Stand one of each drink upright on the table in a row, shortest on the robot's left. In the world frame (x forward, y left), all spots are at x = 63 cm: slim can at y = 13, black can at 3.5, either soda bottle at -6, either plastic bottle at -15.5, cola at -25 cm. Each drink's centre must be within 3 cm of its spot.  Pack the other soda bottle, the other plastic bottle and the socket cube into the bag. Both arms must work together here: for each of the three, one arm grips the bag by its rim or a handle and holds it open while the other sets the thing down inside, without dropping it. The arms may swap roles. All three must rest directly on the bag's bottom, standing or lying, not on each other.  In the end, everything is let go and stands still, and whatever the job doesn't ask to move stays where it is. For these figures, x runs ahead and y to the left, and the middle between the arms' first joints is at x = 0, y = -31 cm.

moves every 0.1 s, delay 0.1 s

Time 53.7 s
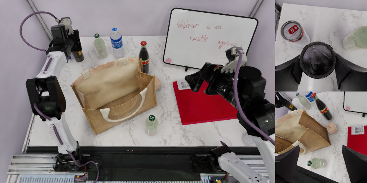C561 R546648350460533586586545523085 L410699440492553585600500509057

L514517533497503500490
L511520521497502500490
L509522515497502500490
L507522507497501500490
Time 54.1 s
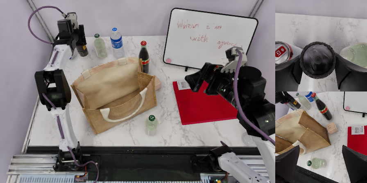C561 R546648350460533586586545523085 L413704451494553584600500507057

L505520504
L505516502
L505512502
L505510502
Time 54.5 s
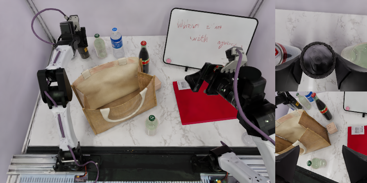C561 R546648350460533586586545523085 L413709452494556583600500506057

L505510501
L506511501
L505512500
L505512500
